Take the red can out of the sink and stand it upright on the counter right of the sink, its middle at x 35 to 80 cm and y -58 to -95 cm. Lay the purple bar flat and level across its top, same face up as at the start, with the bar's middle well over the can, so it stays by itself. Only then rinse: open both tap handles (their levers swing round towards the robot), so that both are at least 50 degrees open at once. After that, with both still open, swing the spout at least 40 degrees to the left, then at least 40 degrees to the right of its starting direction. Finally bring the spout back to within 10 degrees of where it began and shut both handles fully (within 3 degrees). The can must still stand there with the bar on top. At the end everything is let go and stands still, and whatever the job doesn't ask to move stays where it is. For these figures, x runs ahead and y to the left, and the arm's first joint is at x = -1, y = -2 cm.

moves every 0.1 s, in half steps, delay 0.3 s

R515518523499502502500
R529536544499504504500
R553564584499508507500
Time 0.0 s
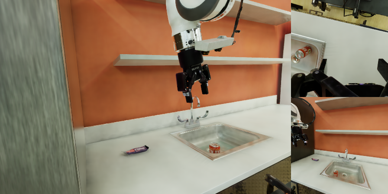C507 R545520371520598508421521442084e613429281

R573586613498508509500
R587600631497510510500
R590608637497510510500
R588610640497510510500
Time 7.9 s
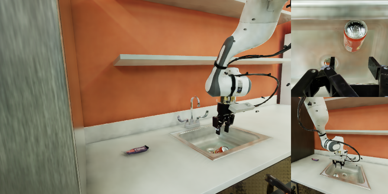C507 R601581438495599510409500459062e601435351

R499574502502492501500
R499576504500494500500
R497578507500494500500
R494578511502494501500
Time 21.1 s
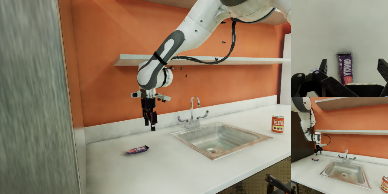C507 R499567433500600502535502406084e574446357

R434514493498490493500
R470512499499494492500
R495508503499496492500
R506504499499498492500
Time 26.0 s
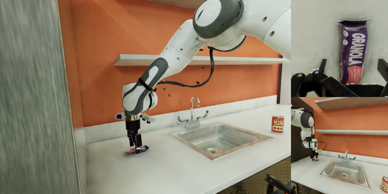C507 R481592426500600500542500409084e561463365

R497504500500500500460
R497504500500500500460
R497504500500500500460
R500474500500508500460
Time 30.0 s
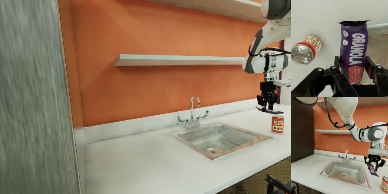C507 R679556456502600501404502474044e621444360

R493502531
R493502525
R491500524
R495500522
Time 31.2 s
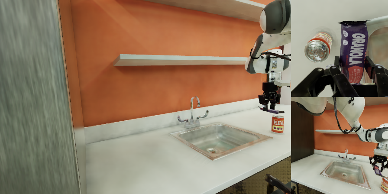C507 R685557463499600500402499479044e626452366

R501498496
R498498496
R498498496
R497498497
R497498497
R529502503
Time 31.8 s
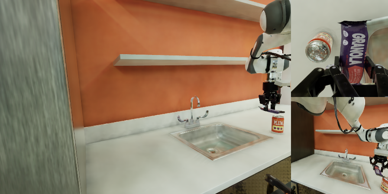C507 R686557462499600500402499479044e626452366

R561506510
R589518517
R608534525
R590548526
R564554526
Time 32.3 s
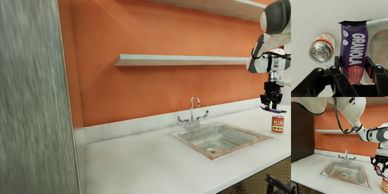C507 R689557462499600500402499479044e627453367

R533556526
R514552524
R507534521
R508520519
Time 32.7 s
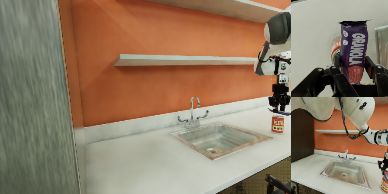C507 R701562463499600500402499479044e633460370

R509510518
R509506518
R509508515
R509508515
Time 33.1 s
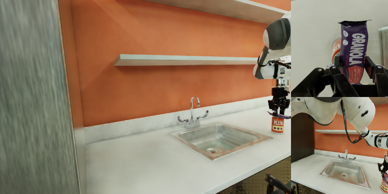C507 R701566463499600498402499479044e634464372

R508508512
R508508509
R505506507
R503506503
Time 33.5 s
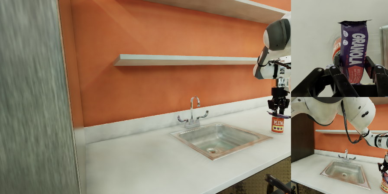C507 R701566464499600499402499478044e634464372

R499506502
R497506500
R498506499
R498506499
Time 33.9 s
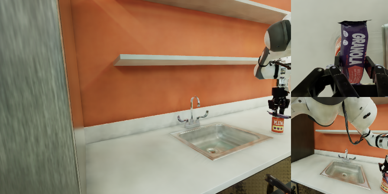C507 R702566465499600500402499479044e635465372

R498506499
R498506499
R498506499
R498506499
R498506499
R498504499500500497526
R498504499500500497527
R498476499504498498527
R499442494508496496519
R487410500517494495510
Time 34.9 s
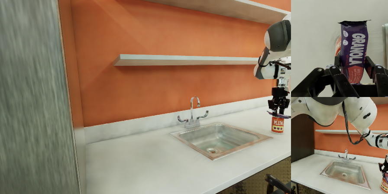C507 R702567466499600501402499479047e635465372

R469390503522492495500
R421398519525490494500
R378412533527488496500
R344438547527488496500
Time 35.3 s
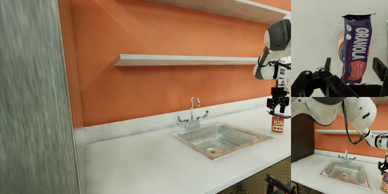C507 R703564469502600506403503478070e634464371

R328458552527490496500
R328470552528492497500
R333474551528494497500
R342472550529494495500
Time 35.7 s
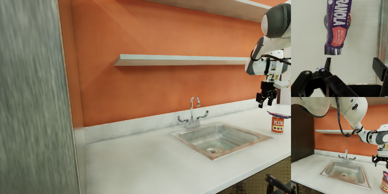C507 R688555479505598520404511472070e628455368

R346470551529494495500
R351470552529494495500
R354470554527496496500
R378470543524496496500
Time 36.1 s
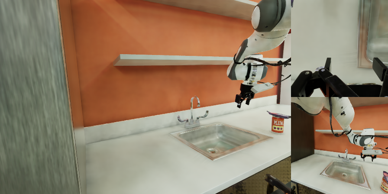C507 R662555493507593536407519469070e618451368

R404472536519498495500
R452478518511500496500
R489482504505502497500
R514482496
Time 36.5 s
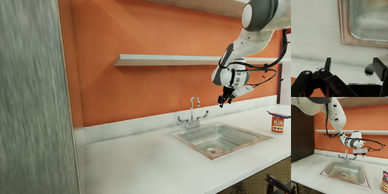C507 R638554503507587549409525468070e611451369

R522482492
R520482491
R518482491
R512482492
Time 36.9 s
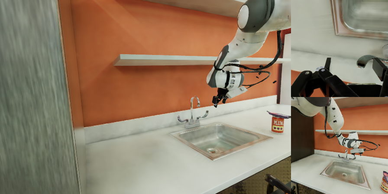C507 R632554505507585553409527469070e608452370

R505484491
R498486493
R495490491
R495496491
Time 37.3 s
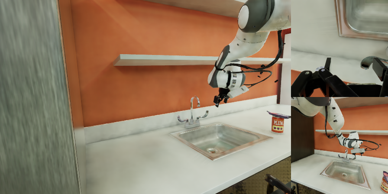C507 R635553505509585553409528470070e608451370

R496502492
R499504494
R501504498
hold
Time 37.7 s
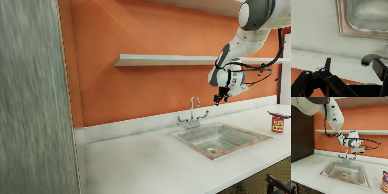C507 R634551505509584553409528470070e608450369

hold
hold
R483506527499498502460
R466510555499498504460
R445516594501498506460
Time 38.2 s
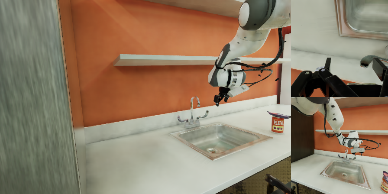C507 R634552504509585553409528470070e608450369

R429526630502498507460
R424540652503498505460
R423552664503498505462
R440566652513498503472
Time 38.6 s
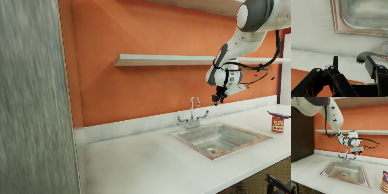C507 R629551508507586551409526469043e606453371

R455574636523500503481
R474586610532500502491
R485590593538500500500
R496574563527500501500
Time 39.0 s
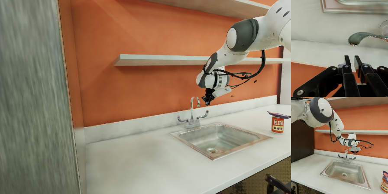C507 R617556525504585552408524468005e603467381

R503554538513502503500
R512526504493502505500
R519504479478502505500
R525498456479502504500
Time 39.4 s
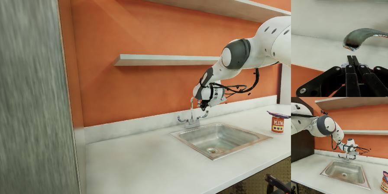C507 R614569534504579561409528470000e602480386

R529492439488502503500
R521496422494502501500
R512504405
R497506398
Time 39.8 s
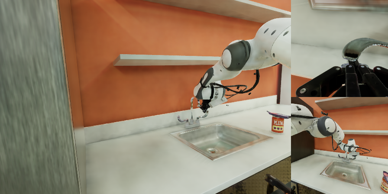C507 R615570531504584555408525469000e603480386

R486506393496496502500
R473506393495496503500
R465504397493494502500
R480500397496496502500
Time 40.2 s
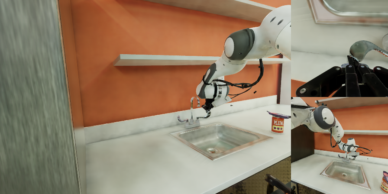C507 R617570521505585553408524470000e603471383

R500496395498496499500
R518494391
R526490388501496496500
R489482399500496500500
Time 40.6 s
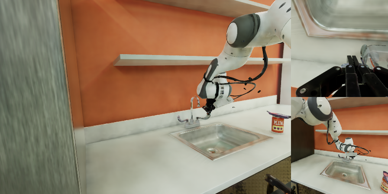C507 R614570509504587550407522469000e602461377

R448476412502494504500
R391468422502492510500
R351466429504492511500
R330464430504496514500
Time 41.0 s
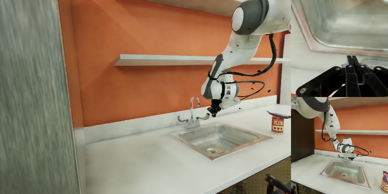C507 R616570495504588548407522469000e603452371

R323464432505498517500
R327464453505498517500
R336464474505500517500
R356464520504500514500
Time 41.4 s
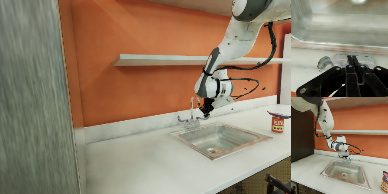C507 R595567485498588547408517465000e598445364

R372468557504502511500
R394474597502502507500
R406480630501502506500
R419506643
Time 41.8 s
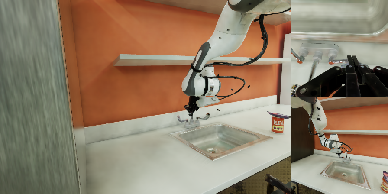C507 R569561480490587548408510463000e590443359

R428528644502500504500
R443562626
R455584607
R471588577
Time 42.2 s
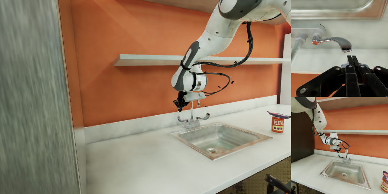C507 R554556492487587547407506463000e584447363

R482580555
R501552518
R518526491
R532508469506502502500
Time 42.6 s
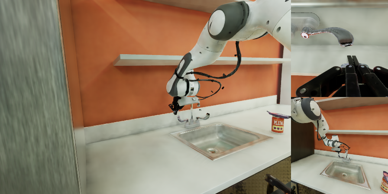C507 R550567503488588546407507463000e581459372

R541502449
R550498438
R558496431503498500500
R567494436504498498500
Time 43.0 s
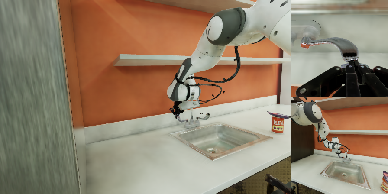C507 R552571501489588547407507464000e581460373

R574494444504498495500
R571492450504496495500
R572492452504496495500
R554478436504496498500
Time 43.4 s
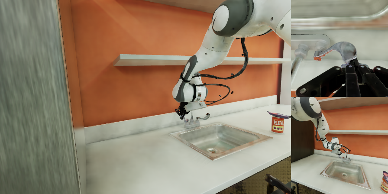C507 R561571494490587548406508466000e584455370

R540464419504494498500
R540442419504498501500
R549422426504502501500
R581402457504508501500
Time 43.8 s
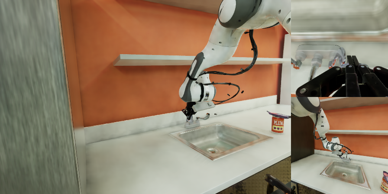C507 R571570487492588548406510467000e588449366

R608390484504514501500
R611402499503516500500
R600418506500516500500
R559450504500510500500
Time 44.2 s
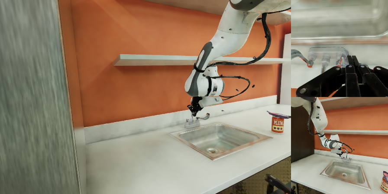C507 R579560479493587549405510470000e592441357

R524476502
R503494503
hold
hold
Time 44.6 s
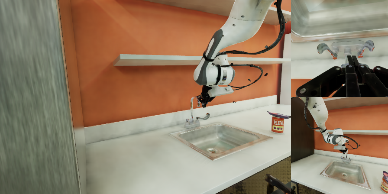C507 R593548480498587550403510477000e596435351

R497500503
R497500503
R497500503
R497500503
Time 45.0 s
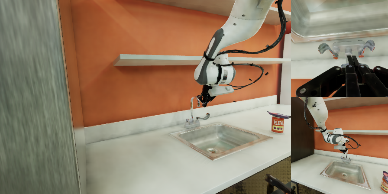C507 R593548479498587550403510478000e597435350

R499500504
R502500504
R502500504
R502500504
R498502522500500500536
R493504538502500501536
R489508555502500501533
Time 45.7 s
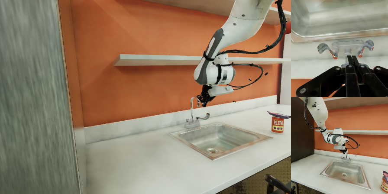C507 R593548479497587550403510478000e597435350

R486514566499500502524
R486518571499500502515
R484518574499500502506
R484518574
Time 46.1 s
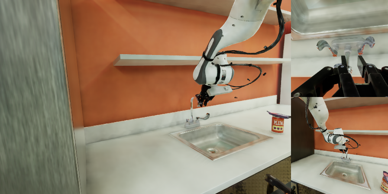C507 R592547482497586550403510478026e596436352

R484518574
R488514557
R491512539
R472508521498506506500
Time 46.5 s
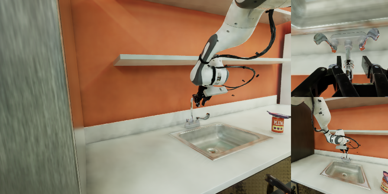C507 R590549491497586550403509477037e595440358

R448506510498512512500
R430504508498522519500
R416502509497528523500
R408502519496534527500
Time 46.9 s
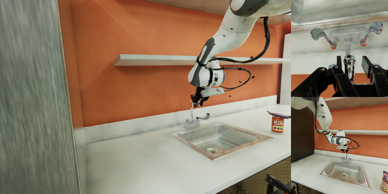C507 R588550495496586550403508479037e594443361

R408504529495536529500
R413504541496536527500
R422506550496534525500
R445506543497524516500
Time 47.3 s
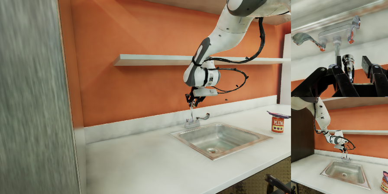C507 R578550495494587550400496493037e591444361

R464506532498514509500
R489508520499506504500
R507506511499502502500
R518504507498498499500
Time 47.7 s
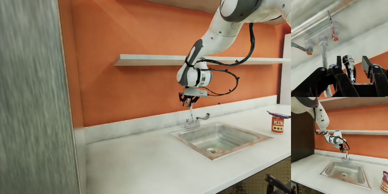C507 R569550499491587549401485508037e587446363

R526504503
R532504495501490493500
R534504489500484490500
R545504479503474484500
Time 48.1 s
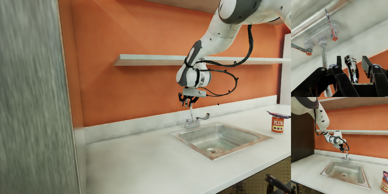C507 R570550500492587549402484510037e587447364

R564504472502470478500
R585504471503466474500
R597504475505464471500
R605502487505462471500
